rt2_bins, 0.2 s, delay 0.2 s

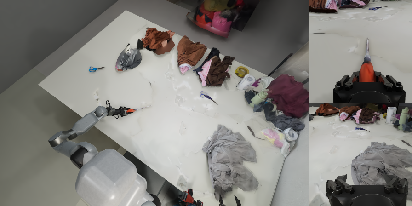R 296 -572 267, 70 41 -59, 48 -88 -3, 89. L 471 333 19, 70 -49 -53, -58 -82 0, 34. Camera 120 -162 1367, 36 25 -90, 57 -82 0

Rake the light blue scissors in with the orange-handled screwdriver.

0 128 128 128 128 128 128 0 128 128 128 128 128 128 255
